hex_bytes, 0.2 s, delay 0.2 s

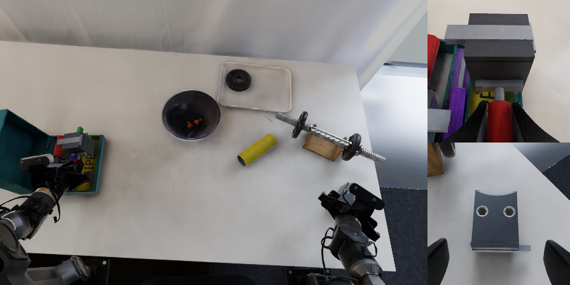R 408 778 178, 46 73 51, 76 -1 -66, 82. L -354 779 285, 12 60 79, 96 -26 5, 20. Camera 867, 4 91 42, 100 -5 0

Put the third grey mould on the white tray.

8008008008008008002CA7CE7E6828800800800FFF
